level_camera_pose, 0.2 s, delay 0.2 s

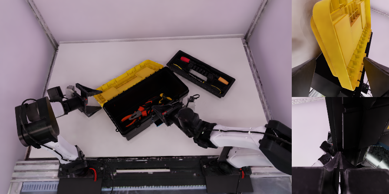R 7 802 417, -56 28 78, 16 96 -23, 0. L -264 880 507, 68 42 60, 17 -89 43, 88. Camera 956, -4 86 51, 100 4 0
R502701354444528578516596477000 L434720377568542560517411543088

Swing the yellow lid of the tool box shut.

R503703354445530578518595475000 L437722380566544561517412545088
